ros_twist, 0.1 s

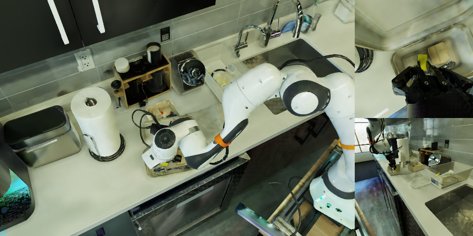R 566 379 34, 23 -17 -96, -81 -57 -9, 27. Camera 106 758 1164, 42 -41 -81, -70 -72 0

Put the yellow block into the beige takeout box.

twist: {linear: {x: 0.004, y: -0.002, z: 0.003}, angular: {x: 0.00, y: 0.00, z: 0.00}}
gripper: {position: 0.000}
